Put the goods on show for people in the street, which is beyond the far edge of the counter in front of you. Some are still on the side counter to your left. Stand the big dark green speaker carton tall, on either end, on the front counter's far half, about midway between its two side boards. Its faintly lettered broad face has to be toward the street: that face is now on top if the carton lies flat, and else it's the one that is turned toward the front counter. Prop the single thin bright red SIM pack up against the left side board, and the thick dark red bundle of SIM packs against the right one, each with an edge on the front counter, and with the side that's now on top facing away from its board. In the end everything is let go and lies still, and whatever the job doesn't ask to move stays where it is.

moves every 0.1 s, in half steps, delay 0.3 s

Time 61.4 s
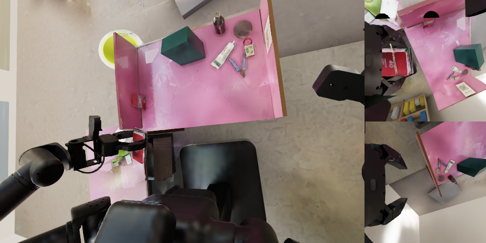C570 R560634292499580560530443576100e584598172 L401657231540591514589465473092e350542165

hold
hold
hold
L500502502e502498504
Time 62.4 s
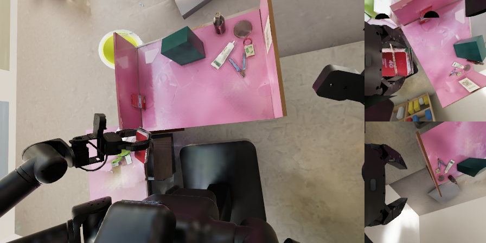C570 R560634292499580560530443576100e584598172 L403658232540591512587466465092e351542170

L513536547507534514490e515514583
L527540552509538513490e517522591
L545546555510542509490e519532597
L563552556510546505490e522542603
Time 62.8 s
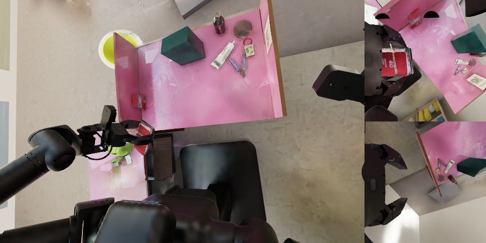C570 R560634292499580560530443576100e584598172 L402664240532594509582478447092e353543183

L583554551510548501490e524554604
L604556546512548495490e524564602
L626554539513550489490e526576600
L643552530513548485490e529588594
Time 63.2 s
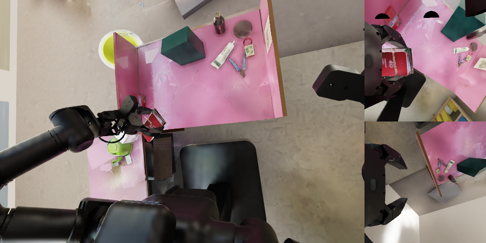C570 R560634292499580560530443576100e584598172 L414675252529596507558488420092e358552204

L659546521511546479490e529600588
L670540511512542473490e532608578
L676530502512536469490e532614568
L677518494512532465490e533620554
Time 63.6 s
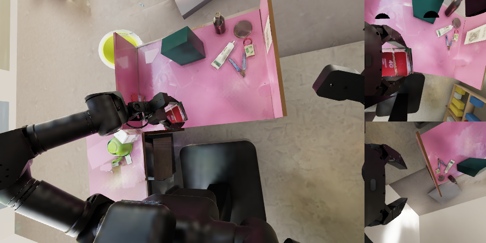C570 R560634292499580560530443576100e584598172 L441685260540592505525494403092e363568222

L675504494512526463490e534624544
L665494493510518461490e532624530
L652484496508512460490e533622518
L634478501506508462490e534618508
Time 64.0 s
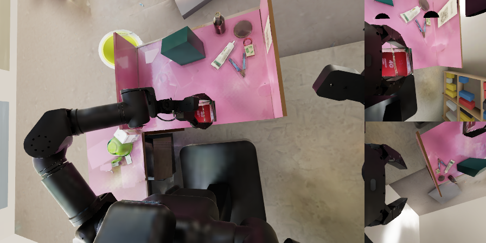C570 R560634292499580560530443576100e584598172 L471689260558582502503500400092e369588233

L618474507504502462490e532612498
L601474514504498466490e531606490
L581480519504494470490e529598484
L567482522502490472490e525588479
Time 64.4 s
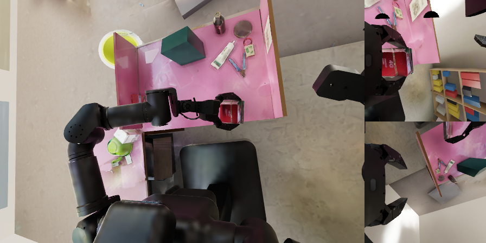C570 R560634292499580560530443576100e584598172 L501686260577564501494508401092e376611237

L551490525499490478490e523578475
L539492524499490482490e521568475
L527496524499490484490e517554477
L519500519499490488490e513542481
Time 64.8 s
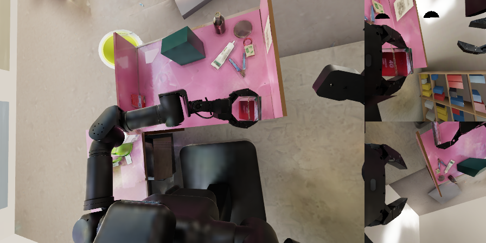C570 R560634292499580560530443576100e584598172 L517682264589545506501512401092e381631233

L511502515498492492490e509530484
L508500508498496494490e507518490
L502500504e502508496
hold
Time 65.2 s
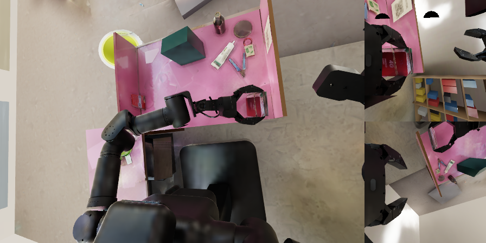C570 R560634292499580560530443576100e584598172 L522682268592538512508512401092e384640230

hold
hold
hold
L508506500
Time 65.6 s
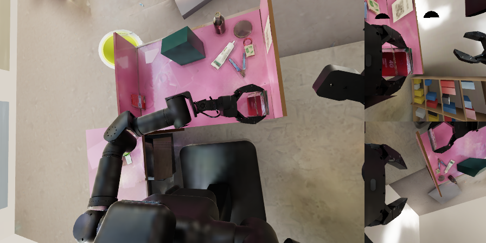C570 R560634292499580560530443576100e584598172 L522682268592537512509511401092e385642229

L516512503
L518514501
L514516501
L512516501
L512514501
L510510501
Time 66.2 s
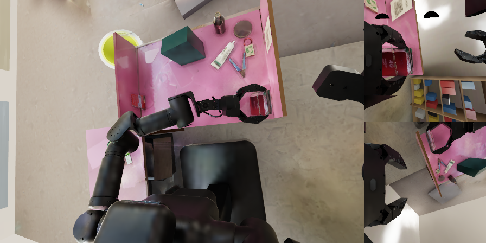C570 R560634292499580560530443576100e584598172 L525684269592536512509511401092e388643229

L508510500
L508512500
L508512498
L508510498
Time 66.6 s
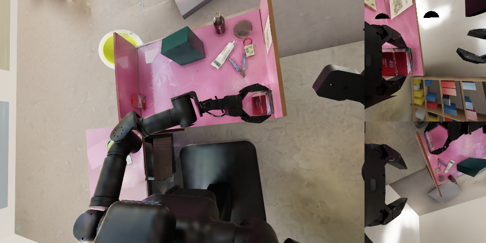C570 R560634292499580560530443576100e584598172 L527686269592536512509511401093e391644228

L506508498
L506508498
L506508498
L506508498
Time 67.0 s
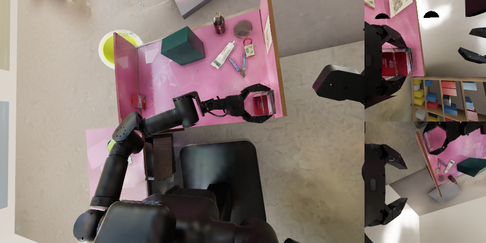C570 R560634292499580560530443576100e584598172 L528687269592536512509511401093e393644228

L506508500
L506508500
L504508498
L504508498e504512492
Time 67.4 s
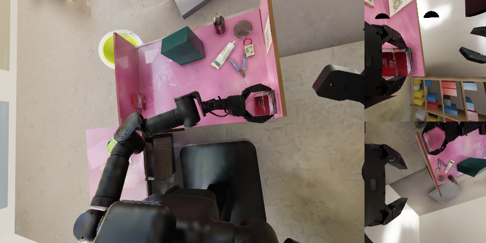C570 R560634292499580560530443576100e584598172 L529688269592536512509511401093e394645228

L504508498
L504506500
L504506502
L504506500
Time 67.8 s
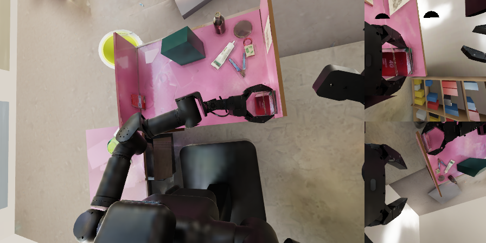C570 R560634292499580560530443576100e584598172 L530690269592537512508511401093e395646227

hold
hold
hold
hold
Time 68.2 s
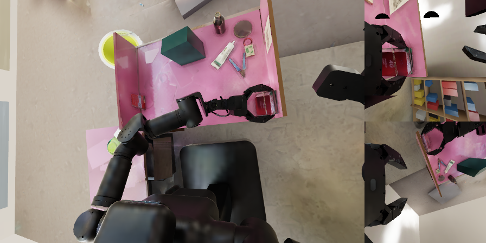C570 R560634292499580560530443576100e584598172 L531691270592537512509511401093e396647226

L500502500500500502516
L500502500500500502516
L500498500500500500513
L500498500500500500506
hold
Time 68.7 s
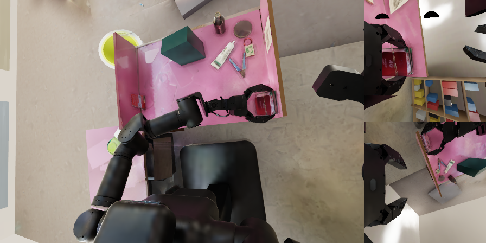C570 R560634292499580560530443576100e584598172 L531691269592537512508511401101e397647226

hold
hold
hold
L488496499
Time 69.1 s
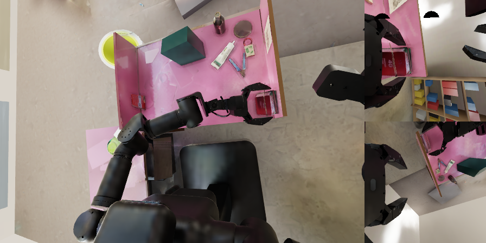C570 R560634292499580560530443576100e584598172 L531691269592537512508511401107e396647226

L476492499
L472490498
L474488497
L476486495
L476484497
L478482497
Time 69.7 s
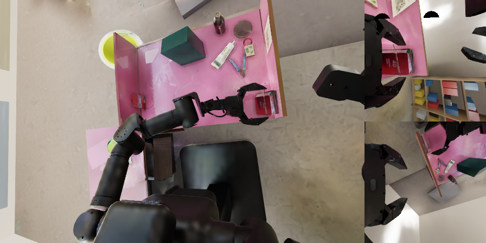C570 R560634292499580560530443576100e584598172 L526689269592537512508511401107e391646227

L476480499
L476480499
L480482499
L482480499
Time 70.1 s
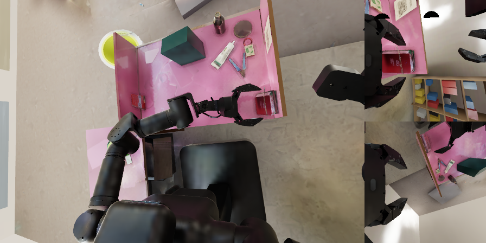C570 R560634292499580560530443576100e584598172 L521687268592537512508511401107e386645227

L482476497
L482472499
L482472499
L482476499
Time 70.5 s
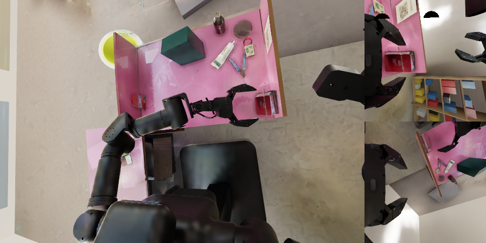C570 R560634292499580560530443576100e584598172 L517684267592538512508511401107e380643227

L490486501
L498494500
hold
hold
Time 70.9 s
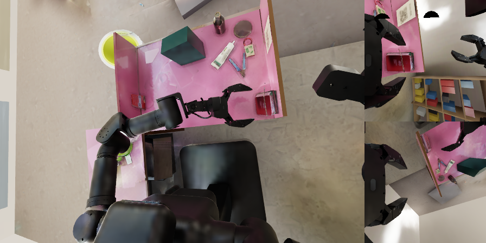C570 R560634292499580560530443576100e584598172 L513679267592537512508511401107e376641227

hold
hold
hold
hold
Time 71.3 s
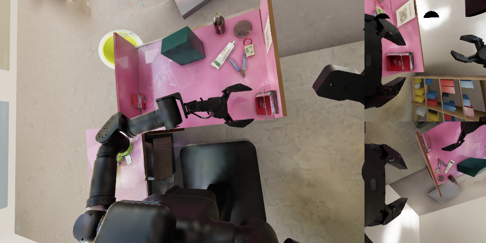C570 R560634292499580560530443576100e584598172 L513679267592537512508511401107e376641227

hold
hold
hold
hold
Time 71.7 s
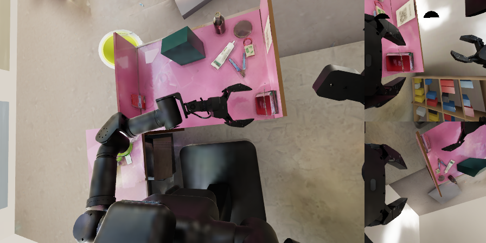C570 R560634292499580560530443576100e584598172 L513679267592537512508511401107e376641227

hold
hold
hold
hold
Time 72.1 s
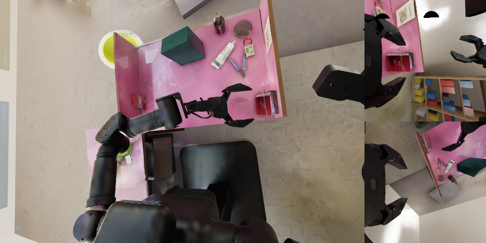C570 R560634292499580560530443576100e584598172 L513679267592537512508511401107e376641227

done
